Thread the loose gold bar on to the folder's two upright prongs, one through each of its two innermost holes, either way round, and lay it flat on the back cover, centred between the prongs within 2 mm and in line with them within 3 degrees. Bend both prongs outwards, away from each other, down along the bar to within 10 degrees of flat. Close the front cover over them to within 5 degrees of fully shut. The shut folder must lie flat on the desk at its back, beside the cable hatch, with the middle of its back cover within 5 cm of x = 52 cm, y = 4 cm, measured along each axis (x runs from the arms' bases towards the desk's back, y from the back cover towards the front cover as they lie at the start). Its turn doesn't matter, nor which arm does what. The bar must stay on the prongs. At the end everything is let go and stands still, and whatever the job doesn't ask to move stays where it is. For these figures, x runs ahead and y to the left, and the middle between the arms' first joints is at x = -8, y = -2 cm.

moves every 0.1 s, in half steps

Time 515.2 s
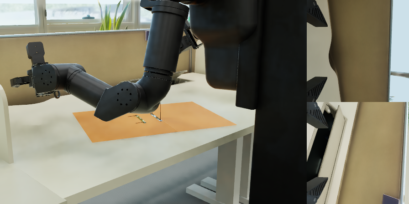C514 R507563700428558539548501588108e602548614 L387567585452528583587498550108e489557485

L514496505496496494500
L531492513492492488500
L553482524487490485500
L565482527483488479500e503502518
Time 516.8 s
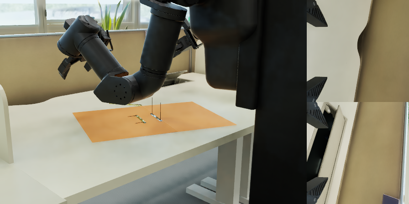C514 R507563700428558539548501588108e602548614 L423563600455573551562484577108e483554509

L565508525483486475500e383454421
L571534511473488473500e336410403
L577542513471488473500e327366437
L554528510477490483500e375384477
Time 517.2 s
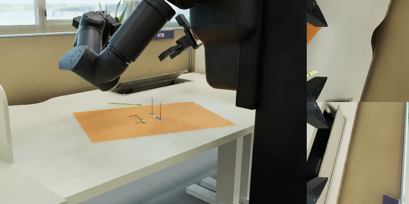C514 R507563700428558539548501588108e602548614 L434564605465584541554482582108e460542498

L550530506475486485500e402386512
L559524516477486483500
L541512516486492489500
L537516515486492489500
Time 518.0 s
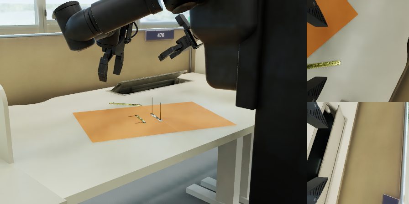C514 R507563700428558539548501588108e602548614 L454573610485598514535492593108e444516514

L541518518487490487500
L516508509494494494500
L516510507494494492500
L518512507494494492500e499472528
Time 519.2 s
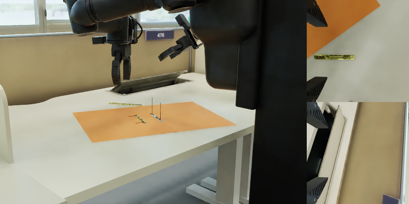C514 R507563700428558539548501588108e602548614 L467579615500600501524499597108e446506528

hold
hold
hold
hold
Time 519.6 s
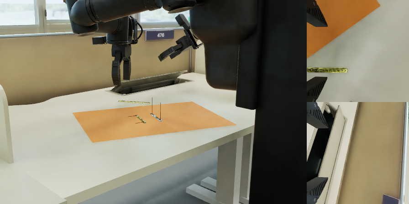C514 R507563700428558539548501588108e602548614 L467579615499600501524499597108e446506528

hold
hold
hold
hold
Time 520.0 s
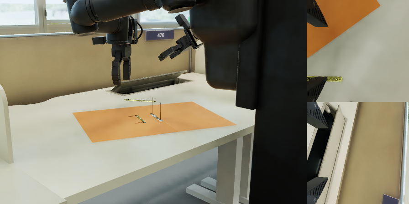C514 R507563700428558539548501588108e602548614 L467579615499600501524499597108e446506528

hold
L519506523498500498477
L538512544498498498477
L546518552500500500460
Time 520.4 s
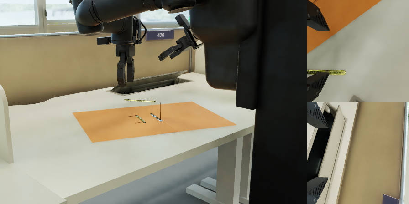C514 R507563700428558539548501588108e602548614 L472580621500600501524499597089e450506535

L542524548500498500467
L540530546498498500460
L536532543498498500469
L521524525500500500479
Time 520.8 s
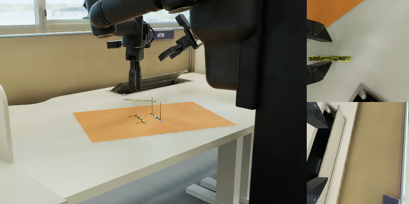C514 R507563700428558539548501588108e602548614 L480585631500600500523499597045e459508545

L515524515500500500482
L513528515498498500488
L517530515498500500492
L510524512
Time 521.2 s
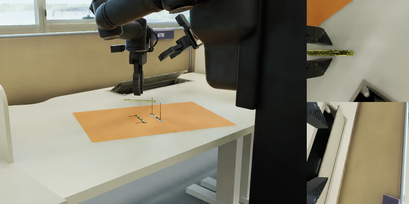C514 R507563700428558539548501588108e602548614 L482589634500600500523500597031e463510548

L506522504
L504520502
L502520500
L502518498
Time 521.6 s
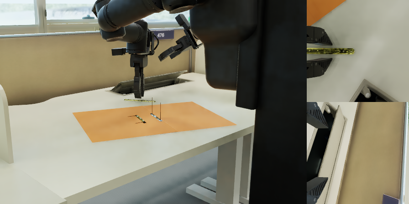C514 R507563700428558539548501588108e602548614 L483592635500600500523500597030e465511549

L502518498
L502516498
L500512498
L500508498500500500469
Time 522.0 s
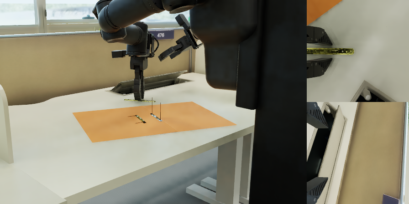C514 R507563700428558539548501588108e602548614 L483594635500600500523500597030e465512549

L502506498500500500469
L502504498500500500478
L502504498
L502504498
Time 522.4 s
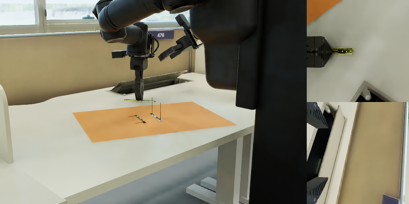C514 R507563700428558539548501588108e602548614 L483595635500600500523500597000e465512549

L502504498
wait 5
L500498498500500500514
L500496498500500500511
L500496498498500500528
L498496500498500500522
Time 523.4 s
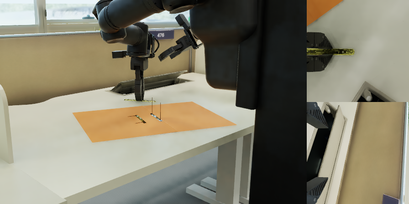C514 R507563700428558539548501588108e602548614 L483595634500600500523500597013e465512549

L498496502500500500515
L498496502500500500506
L498496502
L498496502
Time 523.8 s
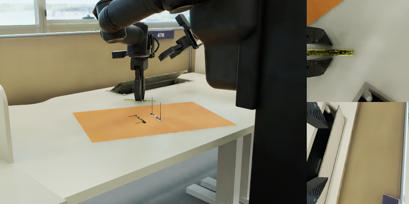C514 R507563700428558539548501588108e602548614 L483595634500600500523500597029e465512549

L498496502
L498496502
L498500502
L500504502
L500506502
L500508500
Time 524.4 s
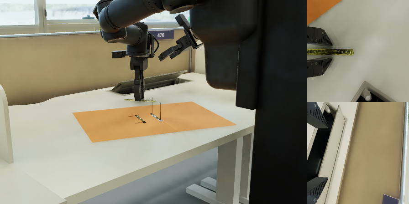C514 R507563700428558539548501588108e602548614 L483595635500600500523500597029e466512549

L500508498500500500471
L502506498500500500471
L500504498500500500479
L500504498500500500485
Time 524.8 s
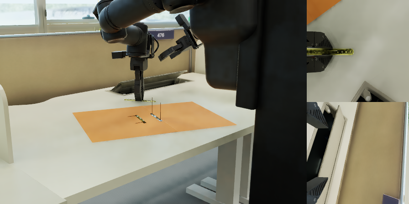C514 R507563700428558539548501588108e602548614 L483595635500600500523500597015e466512549

L500504498500500500485
L500504498500500500485
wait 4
L500494498
L500486498
L509456486500508500490
L517426477502518500490
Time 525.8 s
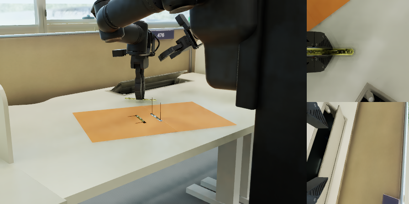C514 R507563700428558539548501588108e602548614 L484591632500600499527501596015e463511547

L527428467502526500490
L534446457502530500490
L528466463502522500490
L528472461502522500490
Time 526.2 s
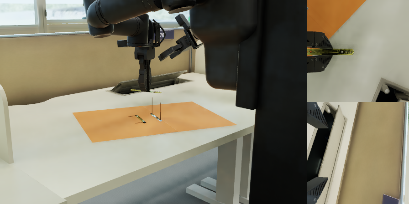C514 R507563700428558539548501588108e602548614 L489583625501600500541500591015e456508542

L532472451500528500490
L526478459500524502490e477470483
L528480459502522502490e479468485
L530480449502526502490
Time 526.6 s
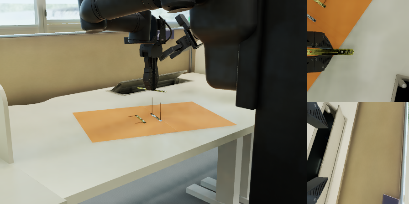C514 R507563700428558539548501588108e602548614 L497579614500600500558500582015e451504538

L528484455500522500490
L530488455500522500490
L534486447500528502490
L528488455500524502490e486468491
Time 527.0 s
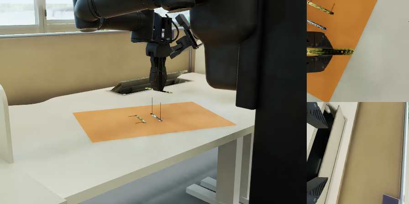C514 R507563700428558539548501588108e602548614 L504577604501600499571500571015e448502534

L528490457502522500490e488464493
L528490449502526502490
L526492453500524502490
L528492457500522502490
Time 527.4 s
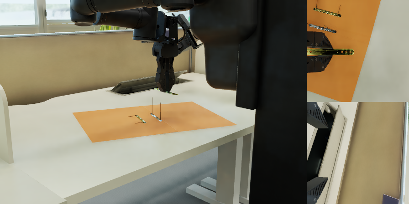C514 R507563700428558539548501588108e602548614 L510576594501600500581500558015e446498532

L526492455500522502490e494472496
L526494455500522500490e494468498
L511494476502514502490
L509496480500510502490
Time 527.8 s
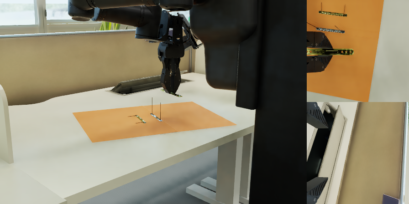C514 R507563700428558539548501588108e602548614 L514576587501600500588500548015e445494531

L513496479500512500490
L511496480500512500490e500474504
L509496486502508502490e500468506
L506494488502508504490
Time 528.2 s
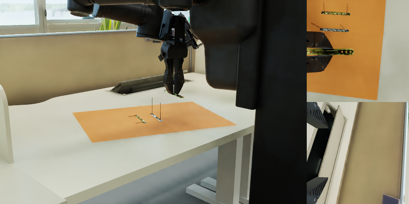C514 R507563700428558539548501588108e602548614 L517576583501600500591500542015e445492532

L507496488500508502490
L506496490500506500490
L506496490502506500490
L506496492502506500490e500478504
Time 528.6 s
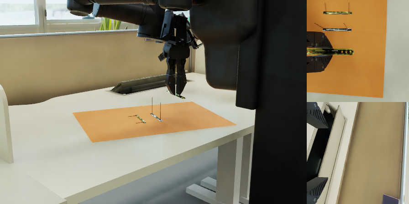C514 R507563700428558539548501588108e602548614 L519576580501600500592499538016e445491532

L504496496e502478506
L498496500
hold
L498496502
L498496502
L498496502
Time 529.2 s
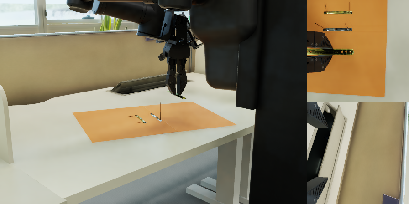C514 R507563700428558539548501588108e602548614 L519576580501600500593499537016e445489532

hold
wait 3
L486498495
L472498489
L455500486
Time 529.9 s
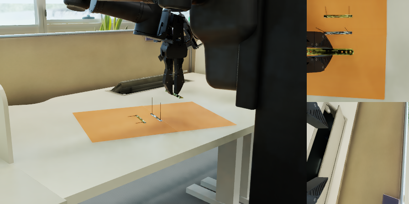C514 R507563700428558539548501588108e602548614 L515575578501600500593499537016e443487528

L447500482
L447500482
L455500486
L466502489
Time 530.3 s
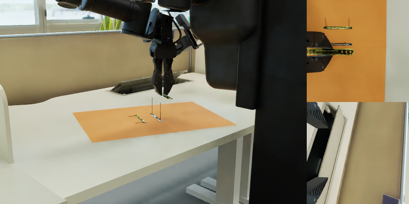C514 R507563700428558539548501588108e602548614 L506575575501600500593499537016e440486520

L474504491
L476504493
L480504495e495488486
L482504497e498488490
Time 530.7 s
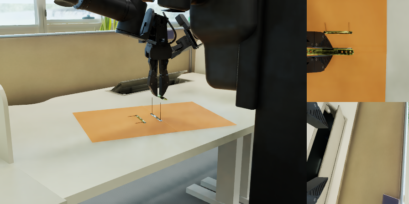C514 R507563700428558539548501588108e602548614 L502575573501600500593499537016e439484516

L486504497
L492508500
L496512502
L496514500
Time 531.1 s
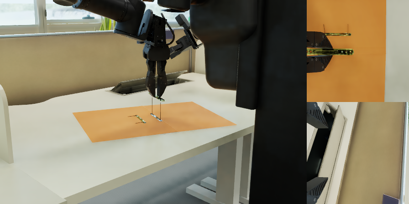C514 R507563700428558539548501588108e602548614 L501577573500600500593499537016e438484515

L500514498
L500510498
L500506500
hold
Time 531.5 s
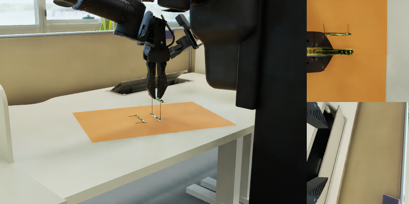C514 R507563700428558539548501588108e602548614 L501578573501600500593499537016e438485515

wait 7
L500502500
L500504500
L500506500
L500506500
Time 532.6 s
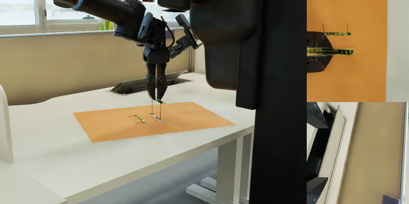C514 R507563700428558539548501588108e602548614 L501579573501600500593499537016e438485515

L500506500
L500506500
L500504500
hold
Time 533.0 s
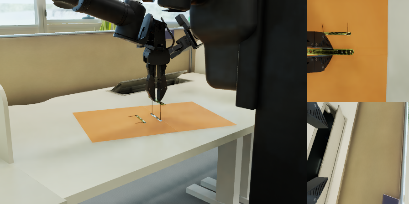C514 R507563700428558539548501588108e602548614 L501580573501600500593499537016e439486516

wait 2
L500508500
L498516500
L500532498
L500544498
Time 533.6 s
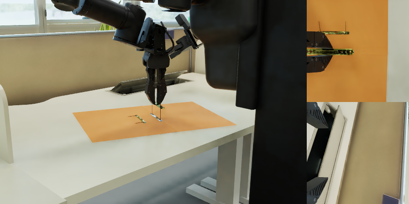C514 R507563700428558539548501588108e602548614 L500584574500600501593499537016e439488516

L502550494
L500550496
L500538496
L500524496
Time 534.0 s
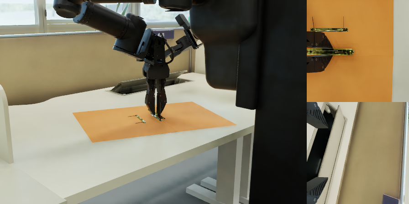C514 R507563700428558539548501588108e602548614 L500593573501600500593499537016e439492517

L492512496
L484508493
L458504490500496502490
L436500491500492502490
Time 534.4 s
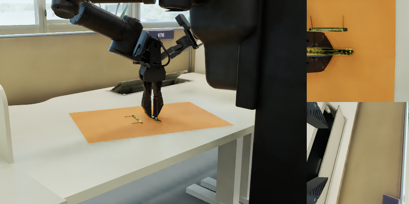C514 R507563700428558539548501588108e602548614 L495594571501600500592499538016e438492514

L424498497500486502490
L422498503500482500490e490500448
L424498503500480500490e492502452
L424498509500478500490
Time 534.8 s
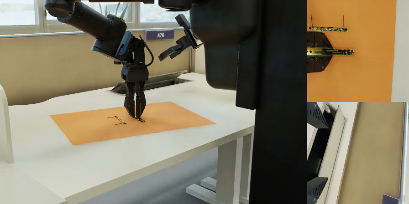C514 R507563700428558539548501588108e602548614 L480595571501600500587500549016e437491505

L426498513500476500490
L421496517502474502490
L448496512502484502490
L451496516500484502490
